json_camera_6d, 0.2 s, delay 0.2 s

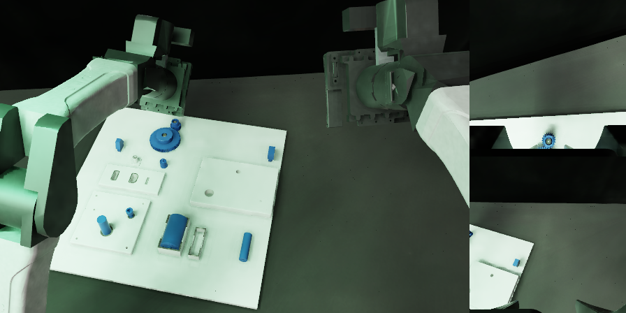R 180 -59 691, -11 -12 99, 99 -9 9, 70. L -124 -89 902, 16 -5 99, 97 19 -15, 32. Camera 717, 0 -63 -78
{"right": {"position": [0.180, -0.059, 0.691], "rotation": [-0.074, -0.988, -0.132, 0.992, -0.086, 0.095], "gripper": 0.070}, "left": {"position": [-0.124, -0.089, 0.902], "rotation": [0.182, -0.981, -0.074, 0.971, 0.191, -0.147], "gripper": 0.032}}

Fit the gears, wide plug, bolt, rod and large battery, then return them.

{"right": {"position": [0.180, -0.059, 0.691], "rotation": [-0.073, -0.988, -0.134, 0.992, -0.086, 0.095], "gripper": 0.069}, "left": {"position": [-0.127, -0.085, 0.910], "rotation": [0.180, -0.979, -0.091, 0.968, 0.193, -0.162], "gripper": 0.032}}
